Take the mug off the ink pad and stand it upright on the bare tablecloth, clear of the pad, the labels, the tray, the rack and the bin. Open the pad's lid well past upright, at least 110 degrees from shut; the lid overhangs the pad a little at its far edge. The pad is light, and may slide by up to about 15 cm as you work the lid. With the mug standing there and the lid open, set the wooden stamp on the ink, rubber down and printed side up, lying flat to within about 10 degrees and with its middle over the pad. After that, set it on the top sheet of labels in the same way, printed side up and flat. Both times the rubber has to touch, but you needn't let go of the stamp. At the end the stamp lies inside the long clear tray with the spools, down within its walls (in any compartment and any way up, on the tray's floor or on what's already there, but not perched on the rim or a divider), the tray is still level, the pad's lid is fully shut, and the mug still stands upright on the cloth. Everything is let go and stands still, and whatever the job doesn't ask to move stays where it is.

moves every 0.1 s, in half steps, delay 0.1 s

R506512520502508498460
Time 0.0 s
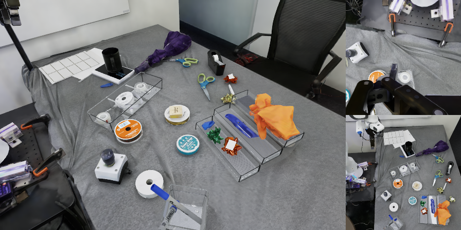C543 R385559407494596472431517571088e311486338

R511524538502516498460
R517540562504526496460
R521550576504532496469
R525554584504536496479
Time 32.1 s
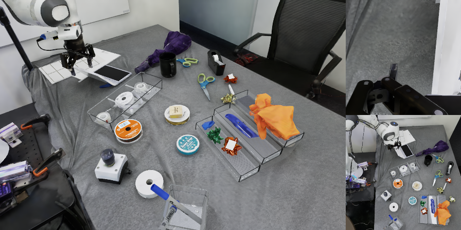C543 R393632468496600493558508581088e363486393

R528404478504492500500
R549432461504488500500
R561460449504486500500
R569482441504484502500
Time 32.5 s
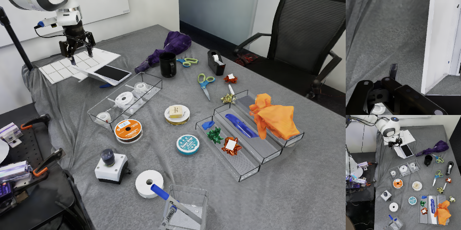C543 R399620466497600494555507583088e359482386

R571494437504484502500
R569498435504484502500
R569496439504484502500
R567496441504482500500
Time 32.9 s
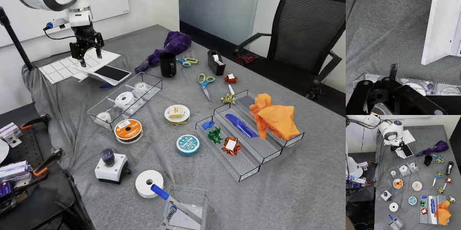C543 R412619458497600494549507587088e361482383

R567496443504482500500
R569496447506482500500
R573494449506482498500
R577494451506482498500
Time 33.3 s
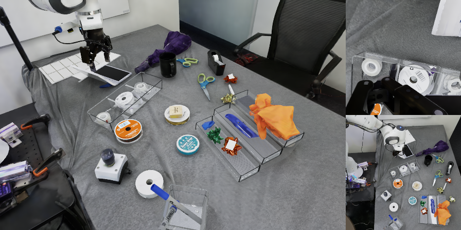C543 R423619449497600494541507591088e363482382

R581494455506482498500
R583498457506482498500
R583500457506482498500
R585504457506482498500
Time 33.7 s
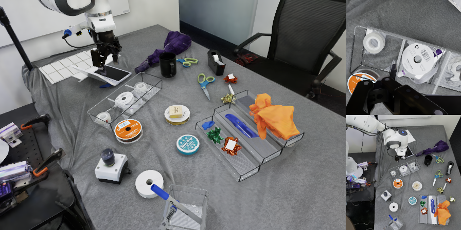C543 R435618441498600495533506594088e365482380

R585506459506482498500
R587506459506482498500
R587506461506480498500
R587506461506480498500
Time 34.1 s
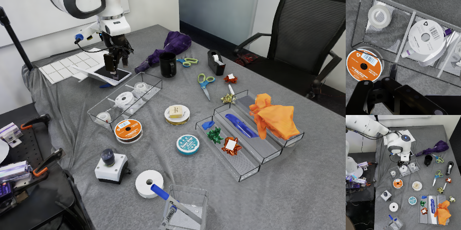C543 R447617432498600495525505597088e369483379

R587506461506482498500
R587504461506482500500
R587504461506482500500
R587504461506482500500
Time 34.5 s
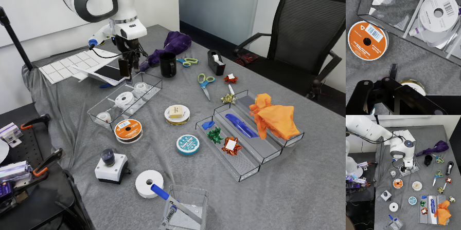C543 R459618425500600497516503599088e375485378

R585504461504482500500
R585504461504482502500
R585506463504482502500
R587512463504484502500
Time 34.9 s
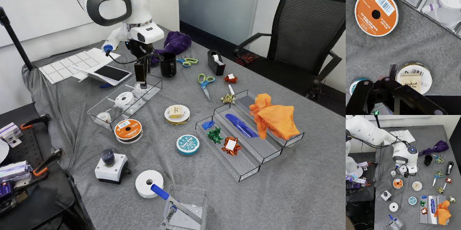C543 R472618417500600497508503600088e381488377

R587520463506484500500
R583534465506486500500
R577542467504488502500
R558536481504492500500
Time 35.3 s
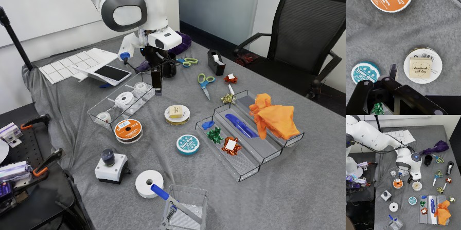C543 R483620409500600498501502600088e388492377

R548538489504494500500
R540536497
R536534499
R534530499
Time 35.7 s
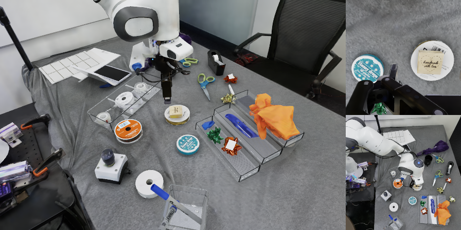C543 R489626406499600498498502600088e394497377

R530524498
R526520500
R524518502
R524516502
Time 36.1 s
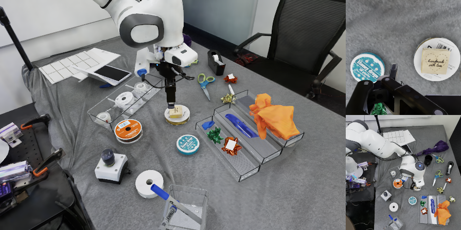C543 R492630404498600498498502600088e397500377

R524516502504498496500
R524518502504498496500
R522516502504498496500
R520512504504498496500
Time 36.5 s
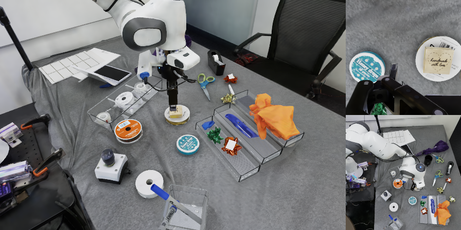C543 R493632404498600498497502600088e399502377

R518508504504500494500
R516504506504500494500
R514502506504500494500
R512500506504500496500
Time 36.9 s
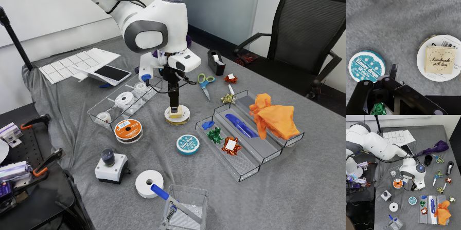C543 R494633403498600498497502600088e400503377

R512500506504500496500
R510500506
R506502504
R502502504
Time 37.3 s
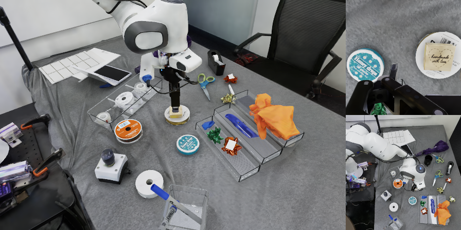C543 R495633404499600500497500600088e400503377

hold
hold
hold
hold
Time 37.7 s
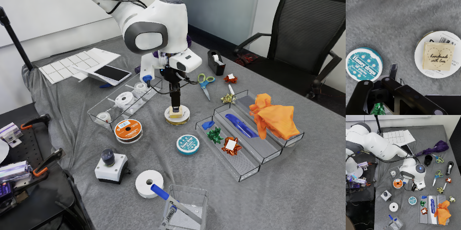C543 R495633404500600500497500600088e400503378

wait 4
R500518514500502500500
R502536530500506500500
R502534530
R503544532500508500500
R506544528500508500500
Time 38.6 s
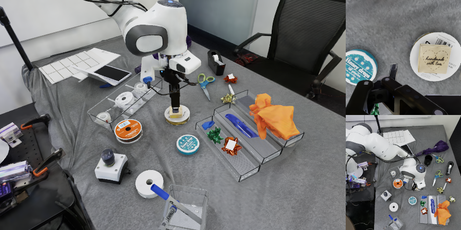C543 R495637407500600500497500600088e401505379

R506538522500508498500
R506536516498508498500
R506532510498508500500
R506528506498506500500
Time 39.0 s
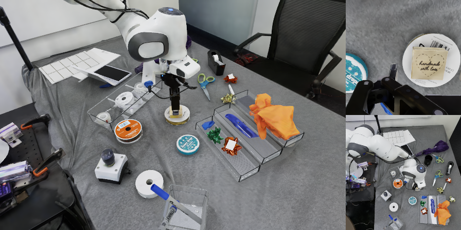C543 R495643410500600500498500600088e403508381

R506520504500506500500
R506518502500506498500
R504518502500506498500
R502520502
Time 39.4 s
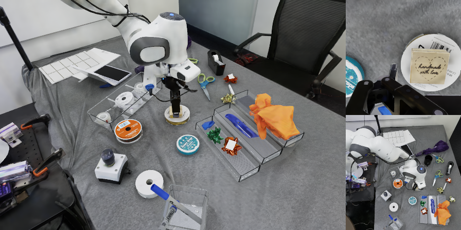C543 R495646411500600500499500600088e405510382

R502522502
R502518502
R502512502
R502506502
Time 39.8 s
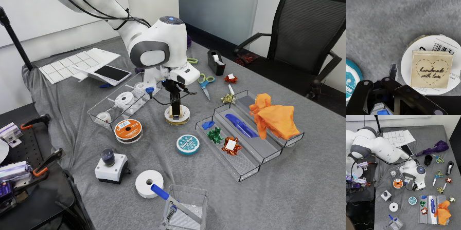C543 R495649411500600500499500600088e406512382

hold
hold
R502500502500506500460
R502500502500504500460
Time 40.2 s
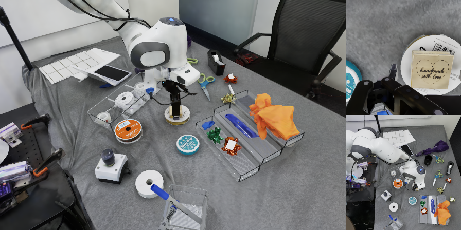C543 R495649411500600500500500600087e406512382

R500500502500502500460
R500502500498502500460
R500502500498500500460
R500500500498500500460
